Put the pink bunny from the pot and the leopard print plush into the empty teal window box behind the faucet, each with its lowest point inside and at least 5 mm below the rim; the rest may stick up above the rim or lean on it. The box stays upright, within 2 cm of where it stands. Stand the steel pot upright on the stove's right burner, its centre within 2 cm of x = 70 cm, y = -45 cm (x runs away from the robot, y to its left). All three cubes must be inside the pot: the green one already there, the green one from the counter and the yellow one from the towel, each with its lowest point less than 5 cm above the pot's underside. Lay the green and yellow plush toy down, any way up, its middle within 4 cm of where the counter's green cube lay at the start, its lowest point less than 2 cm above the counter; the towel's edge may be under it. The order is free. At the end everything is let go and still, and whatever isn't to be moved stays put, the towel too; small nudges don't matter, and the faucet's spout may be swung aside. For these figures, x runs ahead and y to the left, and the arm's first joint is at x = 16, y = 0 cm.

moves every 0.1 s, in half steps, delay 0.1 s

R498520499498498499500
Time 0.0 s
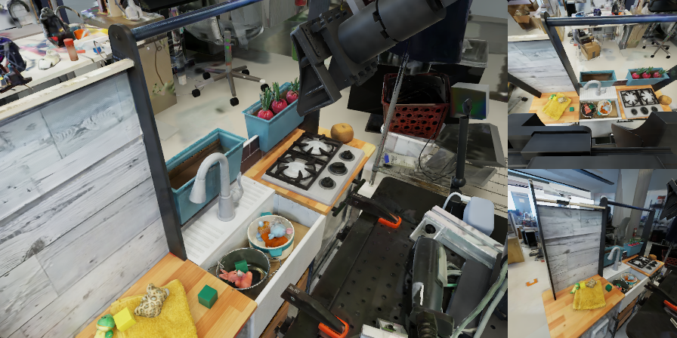C538 R519561373439565545560501580074

R496540501497496497500
R485586501493490496500
R480632497486484491500
R473672497483476488492
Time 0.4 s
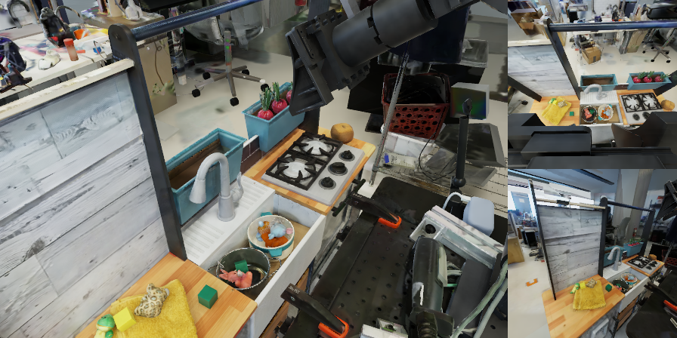C538 R514565375434560545557502582074

R469694498480474485492
R470704494478470484494
R472702490477470486500
R474698489479468488493
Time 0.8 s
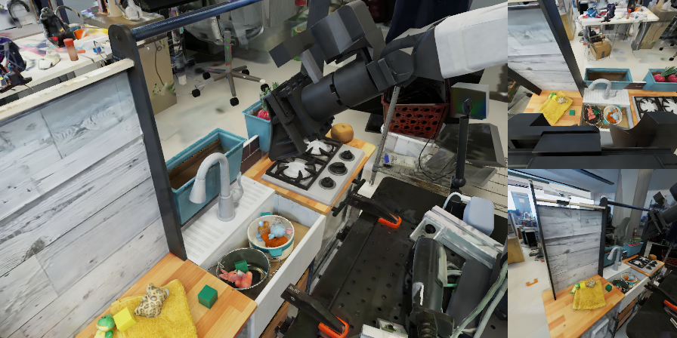C538 R505592378430563533547506588059

R477696488479468488500
R474692489480468489494
R471686492482468492500
R472682490484468492494
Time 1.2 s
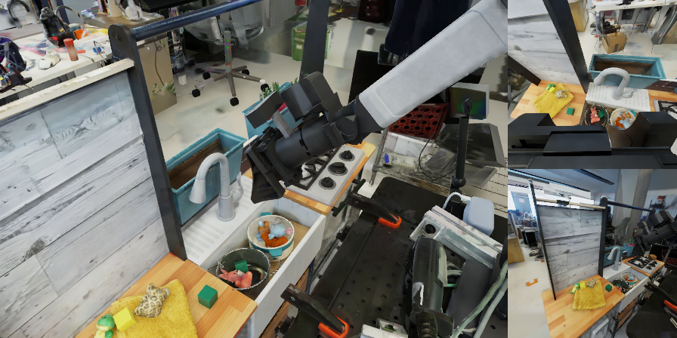C538 R497620380427566519534511593053

R465672497485470495500
R464650500488472498495
R466640501488474498500
R475620498490478499500
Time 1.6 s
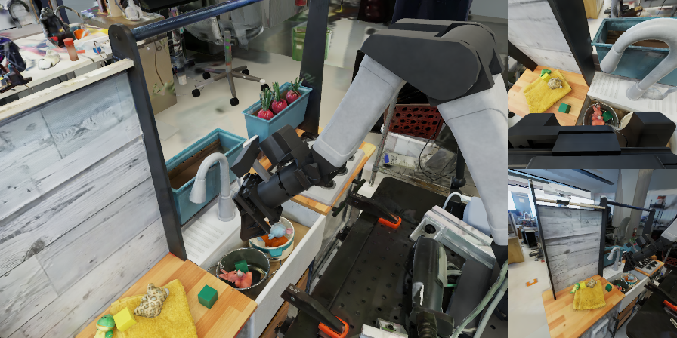C538 R490646381427568504521517596048

R482606496492482499500
R490588492494486500500
R494580494494488498500
R499570489494492498500
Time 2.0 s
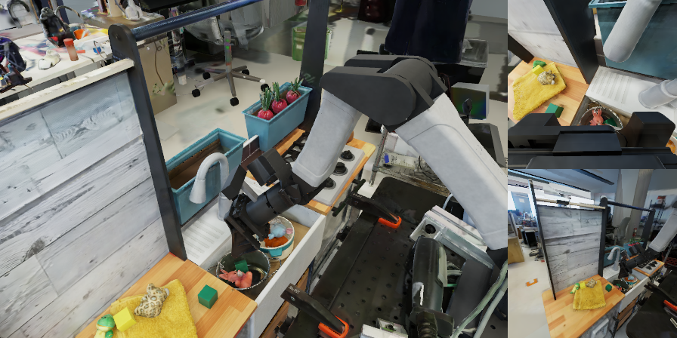C538 R485659382426567498514519597047

R504564489495494496500
R510554484493496496500
R510546484495496496500
R512536483495496496500
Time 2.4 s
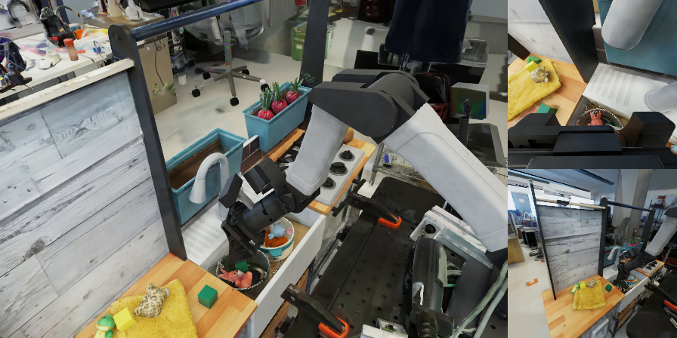C538 R484664383426567497513519597047

R514532484495498496500
R516530484496498494500
R517530482496498494500
R517532482494498494500
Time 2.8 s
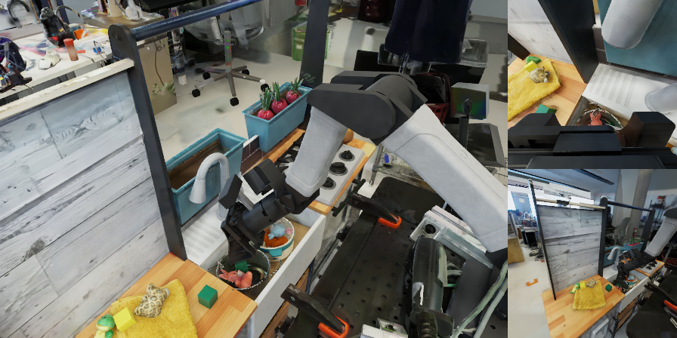C538 R483664383425566497513519597047

R518532485494498494500
R515528486496498494500
R510516489
R506506494
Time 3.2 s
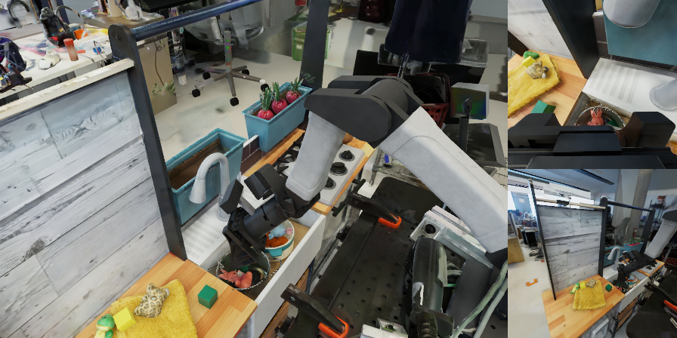C538 R485667382427568495512520597047

R504502495
R503502497
R503502497
R503502497
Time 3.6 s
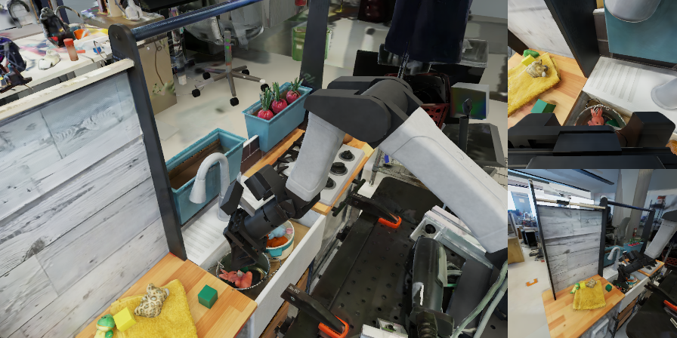C538 R485667381427568495512521597047

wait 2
R500512500499502497500
R496524499497504495500
R491544501498506493500
R482556504499506491500
R479556506500506494500
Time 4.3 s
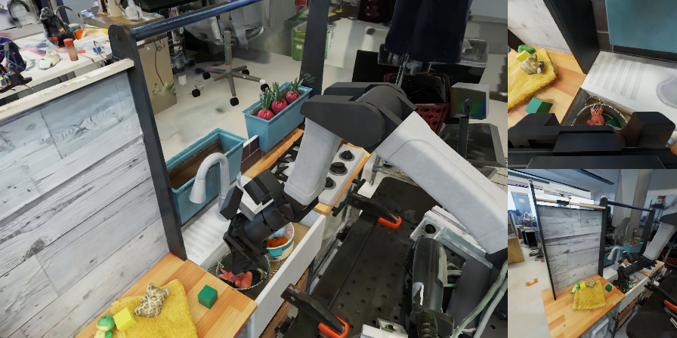C538 R485674381429570494513522597047

R477548507501506496500
R480536508503508499500
R480528510503508499500
R482518511502506501500
